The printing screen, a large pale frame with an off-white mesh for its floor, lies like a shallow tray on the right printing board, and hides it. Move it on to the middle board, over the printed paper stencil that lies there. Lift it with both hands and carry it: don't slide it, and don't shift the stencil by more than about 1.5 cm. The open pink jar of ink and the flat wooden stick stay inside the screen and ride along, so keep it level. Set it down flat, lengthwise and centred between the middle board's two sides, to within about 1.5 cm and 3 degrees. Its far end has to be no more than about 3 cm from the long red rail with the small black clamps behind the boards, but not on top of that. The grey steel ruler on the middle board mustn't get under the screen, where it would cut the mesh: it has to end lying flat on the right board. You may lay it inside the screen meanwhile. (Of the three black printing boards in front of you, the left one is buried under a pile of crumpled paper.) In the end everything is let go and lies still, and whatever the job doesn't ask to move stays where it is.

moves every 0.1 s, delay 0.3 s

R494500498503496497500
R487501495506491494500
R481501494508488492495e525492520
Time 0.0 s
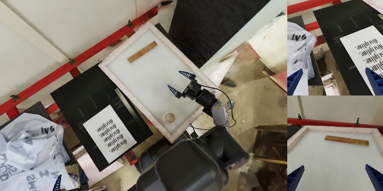C582 R546739309423522560562500579102e614729203 L415716185481557580597501523102e477711103

R480501494509486490495e529490524
R480504491509485489494
R479502493509486490500
R479501493509486490495
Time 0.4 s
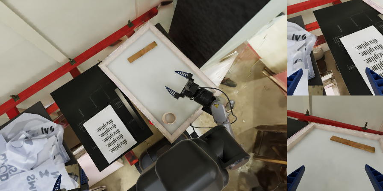C582 R540739307417525550548484586099e619728208 L415716185481557580597501523102e477711103

R480500492509486490500
R481501492509486490494
R480501492510486491500
R480501492510486491495
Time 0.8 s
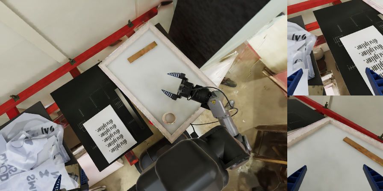C582 R532741303413533537526467591093e623726219 L415716185481557580597501523102e477711103

R481502491509486490500
R482502491509486490495
R482502490510486490500
R482502489510486490495
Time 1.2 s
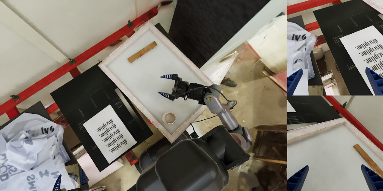C582 R525742300412541524502452588087e625725230 L415716185481557580597501523102e477711103

R482501488509485490500
R482501489510485490495
R483502490510486491500
R483502488509486491495
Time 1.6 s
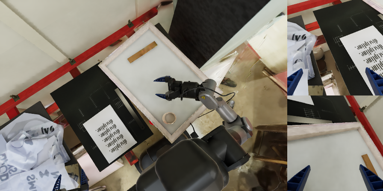C582 R518743295415551513477443579081e624723242 L415716185481557580597501523102e477711103

R484502487510486490500
R484502487510485490495
R484502487510485490500
R485503488510486490495
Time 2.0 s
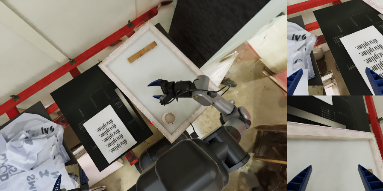C582 R512745291422562505454438563075e620720254 L415716185481557580597501523102e477711103

R485504487510486491500e486481533
R486504486510485491494e485478534
R488505487510485490500
R487504486509486490495
